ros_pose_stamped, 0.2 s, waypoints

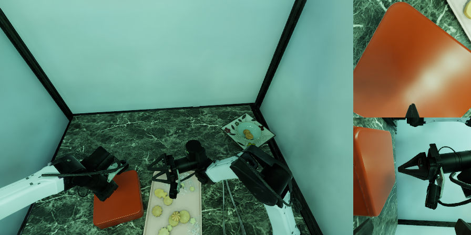R 264 32 147, -20 98 -6, -1 6 100, 94. L 226 196 109, 13 -14 -98, -68 -74 1, 0. Camera -50 -66 813, 67 -1 -74, -5 -100 -3
right_pose: {position: {x: 0.2638, y: 0.0316, z: 0.1466}, orientation: {x: 0.072, y: -0.726, z: -0.680, w: 0.071}}
right_gripper: {position: 0.0939}
left_pose: {position: {x: 0.2261, y: 0.1964, z: 0.1093}, orientation: {x: 0.927, y: -0.361, z: 0.088, w: 0.042}}
left_gripper: {position: 0.0000}

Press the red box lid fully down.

right_pose: {position: {x: 0.2580, y: 0.0222, z: 0.1535}, orientation: {x: 0.079, y: -0.726, z: -0.679, w: 0.077}}
right_gripper: {position: 0.0944}
left_pose: {position: {x: 0.2195, y: 0.1958, z: 0.1049}, orientation: {x: 0.928, y: -0.365, z: 0.068, w: 0.032}}
